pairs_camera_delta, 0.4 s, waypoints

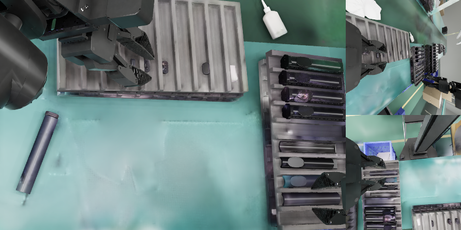R 255 148 780, -43 18 89, 1 -98 21, 30. L -42 -79 716, 51 24 82, -9 97 -23, 29. Camera 748, 35 -17 -92

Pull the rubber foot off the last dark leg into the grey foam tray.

R: position x=-50 y=-42 z=-28 rotation rx=-1.3 ry=-8.8 rz=+9.8 grip=+7 | L: position x=-54 y=+25 z=-28 rotation rx=-7.3 ry=-6.4 rz=+45.6 grip=+6
